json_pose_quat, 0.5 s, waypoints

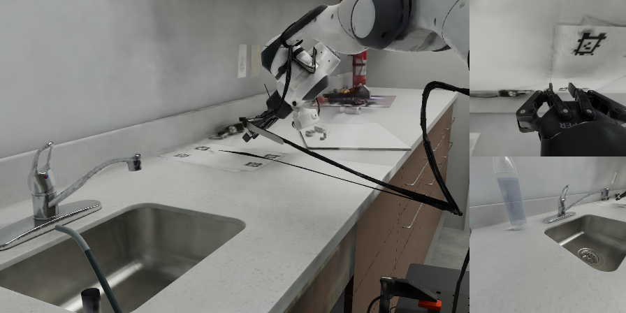R 673 -578 46, 69 -5 -72, 7 100 -1, 46. Camera 119 732 336, 41 -88 -24, -91 -42 -1
{"arm": {"position": [0.673, -0.578, 0.046], "rotation": [0.371, 0.030, 0.928, -0.015], "gripper": 0.046}}

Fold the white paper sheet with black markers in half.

{"arm": {"position": [0.676, -0.590, 0.011], "rotation": [0.356, 0.027, 0.934, -0.012]}}
